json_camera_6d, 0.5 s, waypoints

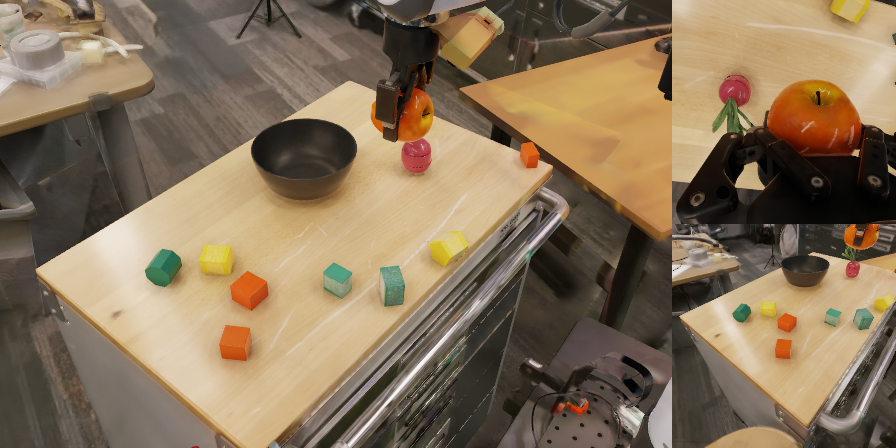R 95 -144 978, -3 74 67, -48 58 -66, 72. Camera 686, 0 -75 -66
{"arm": {"position": [0.095, -0.144, 0.978], "rotation": [0.879, 0.341, -0.334, -0.476, 0.576, -0.664], "gripper": 0.072}}

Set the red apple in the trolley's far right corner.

{"arm": {"position": [0.056, -0.245, 1.069], "rotation": [0.880, 0.310, -0.360, -0.476, 0.582, -0.660], "gripper": 0.032}}
